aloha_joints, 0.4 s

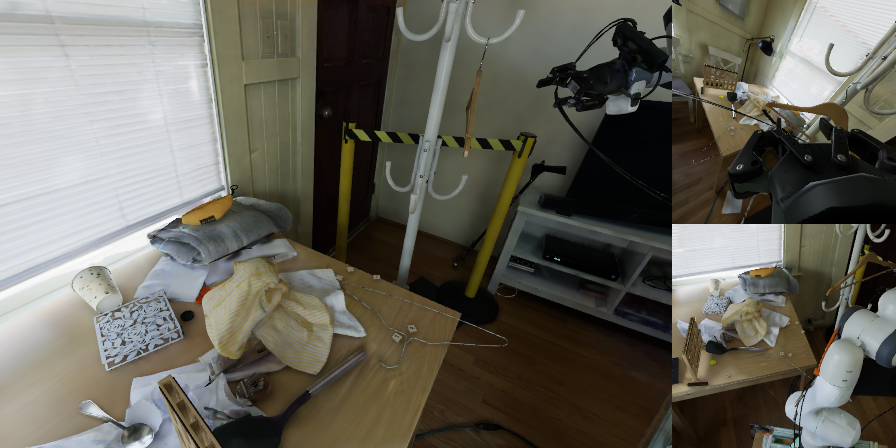R joints -18 18 -32 -88 78 67 42, 579 -187 532, 37 90 -24, 86 -24 45, 69. Camera 146 672 642, 72 -47 -52, -52 -85 5
[-0.309, 0.316, -0.559, -1.529, 1.363, 1.173, 0.735, 0.79]

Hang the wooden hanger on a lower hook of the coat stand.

[-0.216, 0.165, -0.522, -1.748, 1.560, 1.515, 0.994, 0.72]
